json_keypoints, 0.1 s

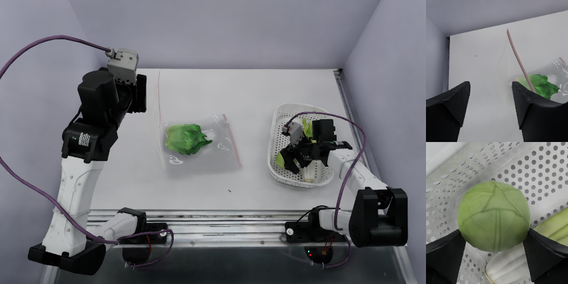R 251 -250 68, 41 41 -81, 71 -71 0, 70. L 296 264 412, 95 -8 -30, -12 -98 -14, 55. Camera -196 51 972, 50 -1 -86, -1 -100 0
{"right": {"points": [201.3, -299.4, 166.1, 218.9, -218.4, 68.3, 282.5, -282.1, 68.4]}, "left": {"points": [182.3, 273.9, 447.9, 291.7, 227.5, 407.0, 301.0, 301.4, 417.2]}}

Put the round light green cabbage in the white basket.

{"right": {"points": [198.0, -299.6, 156.1, 228.1, -232.1, 58.2, 263.7, -267.9, 57.6]}, "left": {"points": [182.2, 273.9, 448.1, 291.7, 227.1, 407.1, 301.1, 301.8, 417.4]}}
